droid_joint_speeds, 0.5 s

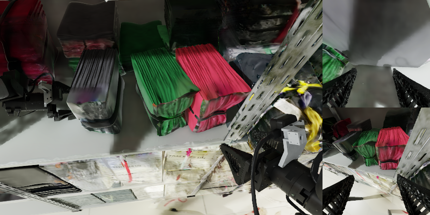R joints 47 24 30 -32 22 20, 199 -188 208, 84 36 -41, 32 -93 -17, 93. L joints 13 138 100 -47 66 106, 481 265 50, 24 -88 -41, -94 -10 -33, 78. Camera 53 7 574, 57 -7 -82, -11 -99 1

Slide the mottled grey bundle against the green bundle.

[0.00, 0.00, 0.00, -0.01, 0.00, 0.00, 0.00, -0.05, -0.03, -0.06, 0.15, 0.01, -0.10, 0.15]
